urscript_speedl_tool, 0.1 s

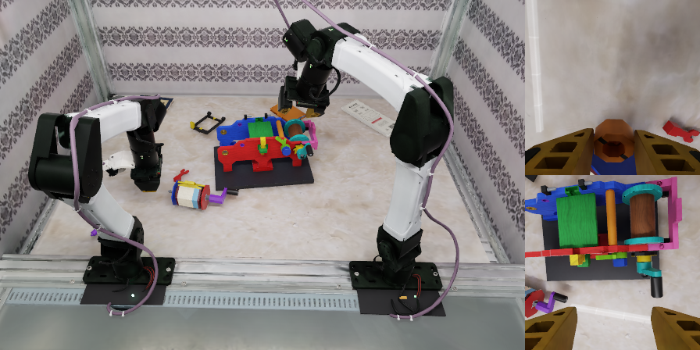R 84 580 839, -20 91 35, 98 20 5, 49. L -282 738 751, -6 99 11, -10 -12 99, 24. Camera 820, 0 69 73, 100 0 0

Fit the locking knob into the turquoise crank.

speedl(in_tool([0.000, 0.000, 0.000, 0.00, 0.00, 0.00]), a=5) # right
rq_move(119) # right
speedl(in_tool([-0.059, 0.011, -0.062, -0.38, 0.23, 0.53]), a=5) # left
rq_move(255) # left
